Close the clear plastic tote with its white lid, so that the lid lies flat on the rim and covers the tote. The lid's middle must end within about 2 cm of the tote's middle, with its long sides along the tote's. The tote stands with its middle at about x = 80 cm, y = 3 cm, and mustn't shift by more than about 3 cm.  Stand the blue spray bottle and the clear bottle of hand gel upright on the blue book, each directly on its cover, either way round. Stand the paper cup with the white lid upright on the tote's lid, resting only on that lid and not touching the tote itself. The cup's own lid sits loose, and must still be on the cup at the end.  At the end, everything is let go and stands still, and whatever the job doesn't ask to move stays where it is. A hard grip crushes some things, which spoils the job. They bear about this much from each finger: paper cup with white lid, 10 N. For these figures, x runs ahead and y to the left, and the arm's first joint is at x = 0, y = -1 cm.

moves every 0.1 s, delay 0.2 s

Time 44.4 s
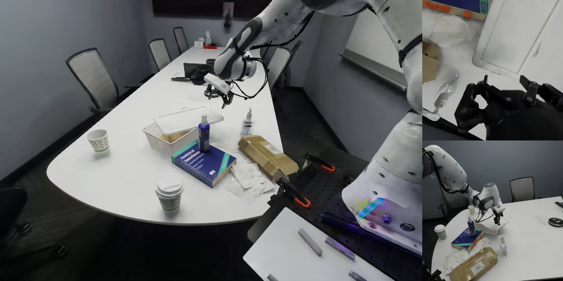C535 R513612492477595522423469556088e579489394

R503502537504510503500
R502500530503508502500
R500502523503507502500
R499503517503506502500
R500504513503506501500
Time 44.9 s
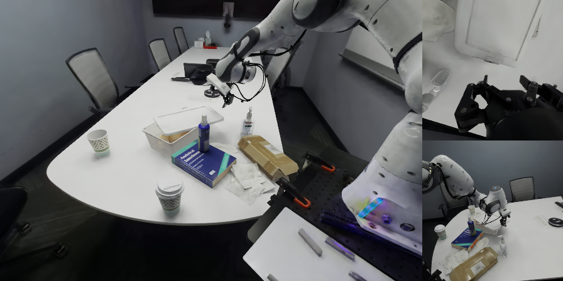C535 R515616505475593527431463563088e579499399

R500504510502505501500
R500502509502505501500
R500501509502505501500
R501501509502505501500
R501498508502504500500
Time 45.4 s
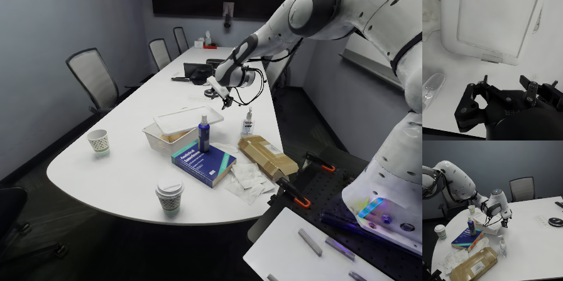C535 R515620507474592530436460565088e578503400

R501496507502503499500
R500493506502502499500
R500492506
R500492505
R500492505
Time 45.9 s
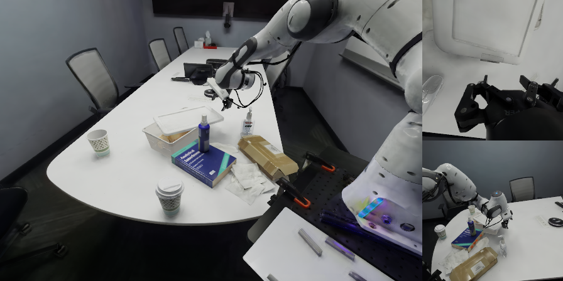C535 R516622508474591531438459567088e578506400

R500493503
R499495501
R499497499
R500498498
R501498499
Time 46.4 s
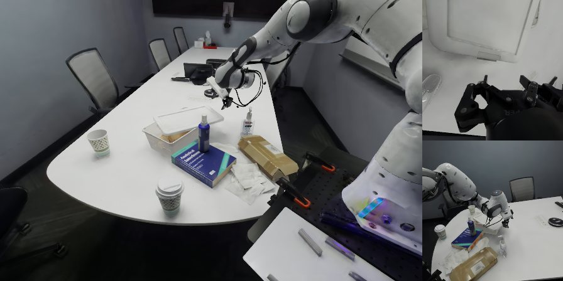C535 R515620510475591533439458567088e578506400

R502498499
R502498499
R502499499
R502499498
R502500498
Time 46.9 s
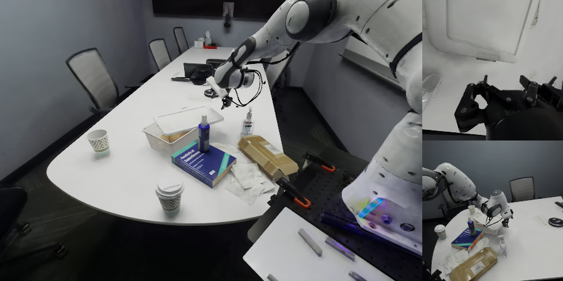C535 R515620510475591534438458567088e577505400

R502500498
R502501497
R502501497
R502500498
hold
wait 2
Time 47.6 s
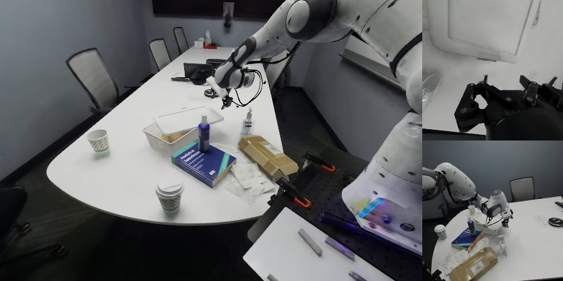C535 R515620510475591533438459567088e577505400

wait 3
R497507498
R496514498499501500500
R494527496499502501500
R492539496499502501500
R486541498
